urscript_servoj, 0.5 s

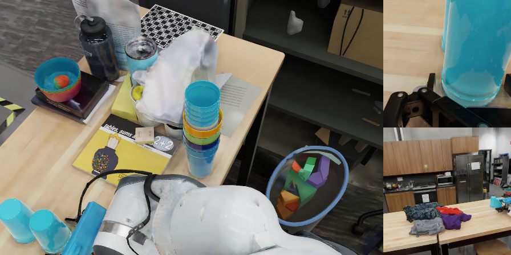R joints -83 45 44 -119 120 153 4, 330 568 11, -3 91 -42, 100 3 -1, 88. Camera 145 159 910, 54 20 -82, 35 -94 0
servoj([-1.4399, 0.7887, 0.7750, -2.0695, 2.0978, 2.6631, 0.0746])
rq_move(1)

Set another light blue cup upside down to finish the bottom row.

servoj([-1.6296, 0.5034, 0.8400, -2.3275, 2.1572, 2.5770, -0.0709])
rq_move(0)
